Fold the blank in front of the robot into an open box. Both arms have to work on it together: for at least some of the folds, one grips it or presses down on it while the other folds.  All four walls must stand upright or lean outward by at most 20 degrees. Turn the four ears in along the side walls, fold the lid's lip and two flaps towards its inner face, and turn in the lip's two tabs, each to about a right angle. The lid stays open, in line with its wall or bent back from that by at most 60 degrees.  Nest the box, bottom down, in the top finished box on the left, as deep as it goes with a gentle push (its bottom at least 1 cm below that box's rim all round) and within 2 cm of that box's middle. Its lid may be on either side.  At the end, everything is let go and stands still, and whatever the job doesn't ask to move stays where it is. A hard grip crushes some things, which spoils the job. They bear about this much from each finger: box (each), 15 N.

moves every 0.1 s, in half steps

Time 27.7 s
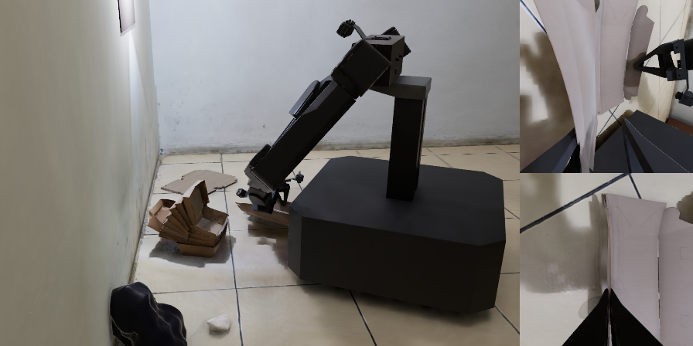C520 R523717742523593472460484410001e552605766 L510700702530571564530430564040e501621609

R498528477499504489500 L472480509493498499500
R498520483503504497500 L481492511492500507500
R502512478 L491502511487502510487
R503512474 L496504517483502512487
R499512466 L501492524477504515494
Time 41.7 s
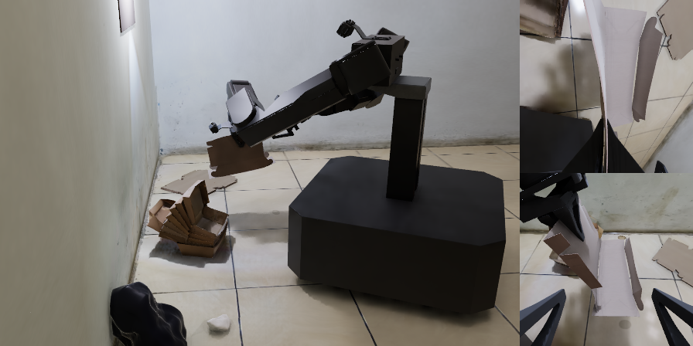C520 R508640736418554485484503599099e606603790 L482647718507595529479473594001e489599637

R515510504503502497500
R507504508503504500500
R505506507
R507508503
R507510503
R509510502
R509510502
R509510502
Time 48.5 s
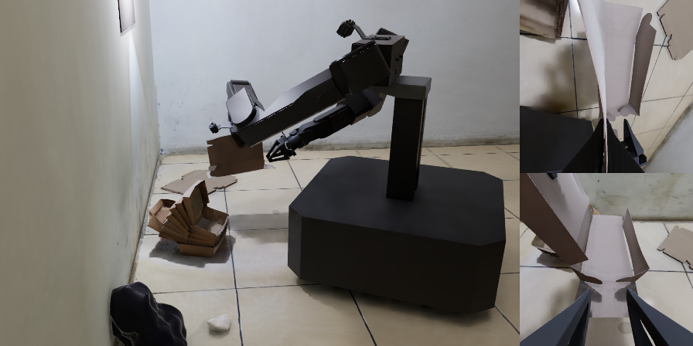C520 R508666737417555485484502599040e605611785 L482647718507595529479473594001e489599637

R534486496
R516484500
R513488500499500502505
R513490500499500502505
R514492501
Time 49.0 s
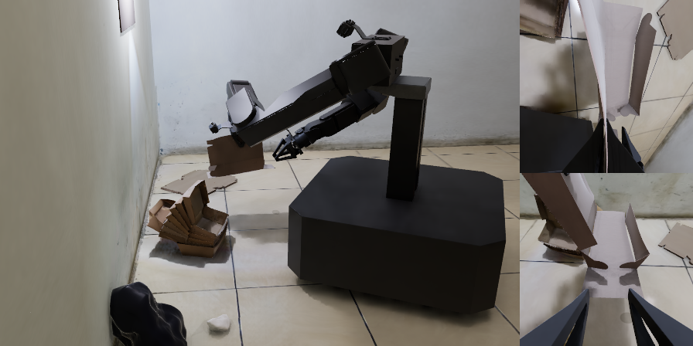C520 R513664737418555484483503598044e609608787 L482647718507595529479473594001e489599637

R513492503
R512490504
R505488507502504501500
R495488509502506504500
R492488504
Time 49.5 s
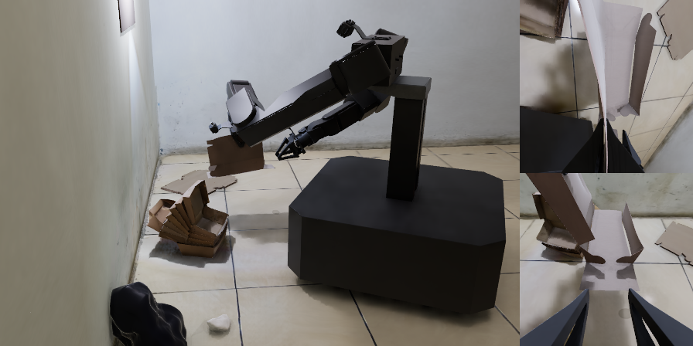C520 R516664738418555486485502599044e611607787 L482647718507595529479473594001e489599637

R493492502
R493492502
R493492502
R493492502
R493492502
R497494500
R498496499
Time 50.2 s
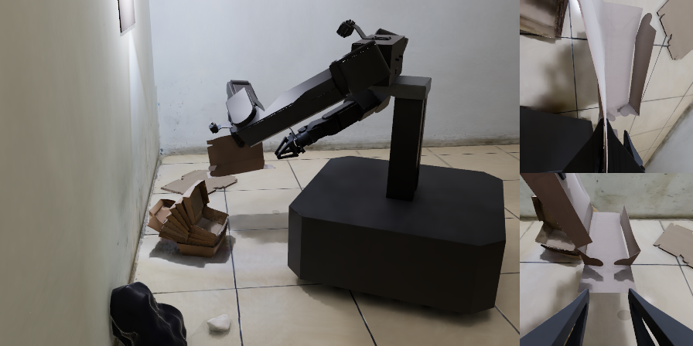C520 R515663738417554487486502599044e611608787 L482647718507595529479473594001e489599637

hold
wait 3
R489522517501504498494
R477544535503510497494
R474556545504514495500
R466530516490506502500
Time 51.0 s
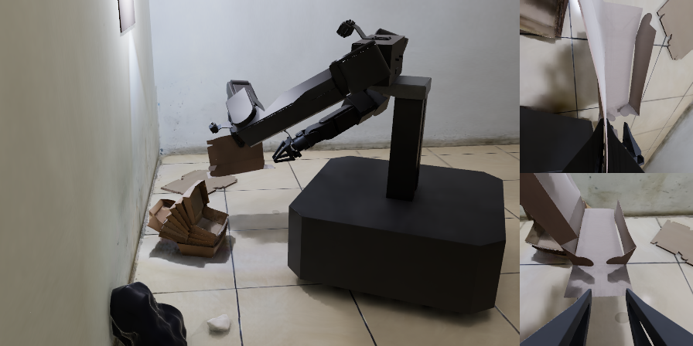C520 R512668740416554489489504599039e609611785 L482647718507595529479473594001e489599637

R458498476477494512500
R465490480484496510500
R469502503
R466506516
R462504515
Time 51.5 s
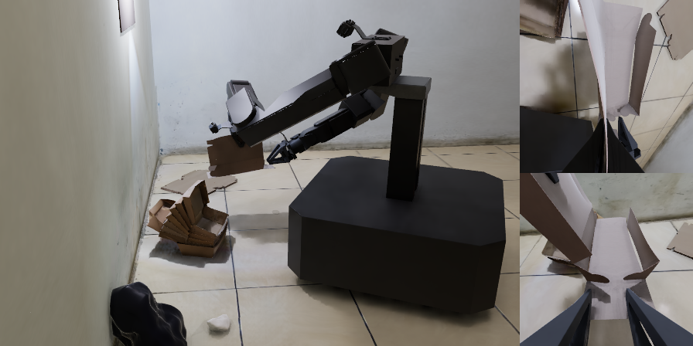C520 R506668735414548481486513598039e606614783 L482647718507595529479473594001e489599637

R464504512
R472504513
R473506514
R472504513
R468504510
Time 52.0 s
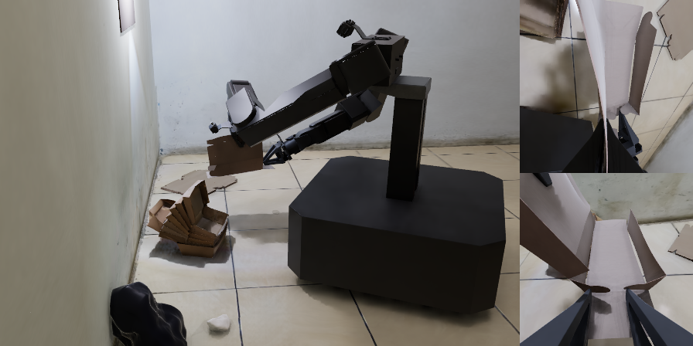C520 R502668734414548481486513598039e603615782 L482647718506595529479473594001e489599637

R476502511503500500500
R484502510
R514502514503500497500
R536500516502498494500
R534500515
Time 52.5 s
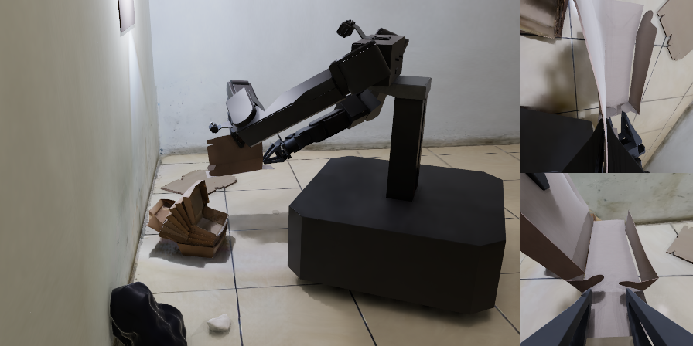C520 R503668736415549481485512598039e603614783 L482647718506595529479473594001e489599637

R539502509
R537502502
R539500503
R527502509
R521500506501502498507
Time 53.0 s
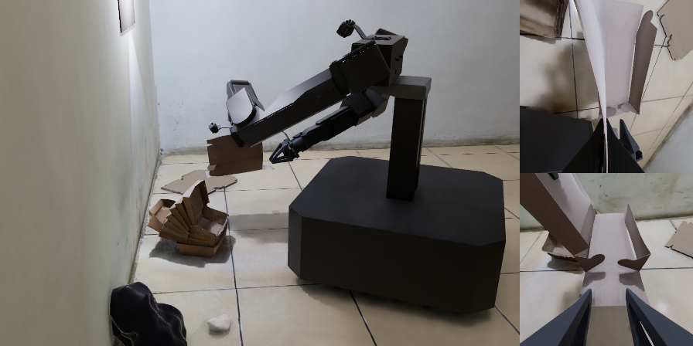C520 R510667737415549481485512598040e609611785 L482647718506595529479473594001e489599637

R519500505501502498507
R523502503500500497505
R521500506
R519500508
R515502507
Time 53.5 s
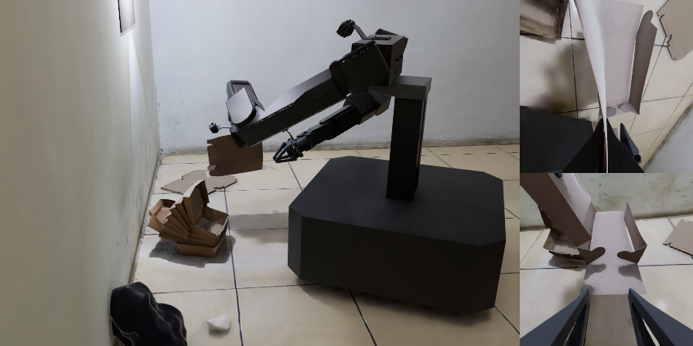C520 R513667737415550481485512598045e611610786 L482647718506595529479473594001e489599637

R508500506500502500500
R501498506500502503500
R501498506
R501500506
R502502507
R502502507
R502502507
R502502507
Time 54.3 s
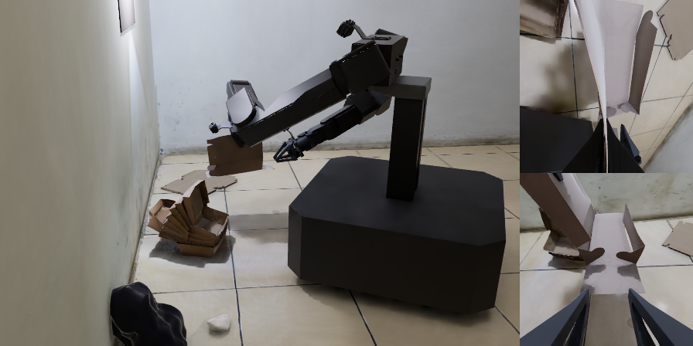C520 R514666738415548481485512598045e612610786 L482647718507595529479473594001e489599637

R502502504
hold
hold
hold
R491488518495500491525
R480472535491500482525
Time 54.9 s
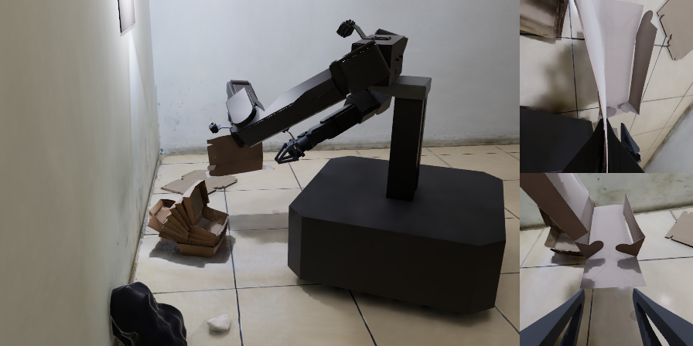C520 R515668739419555479487517598061e611608787 L482647718507595529479473594001e489599637

R456458554494498482535
R438452558491498480522
R430476554491498472518
R428494557493500471508
R420502536490498471500
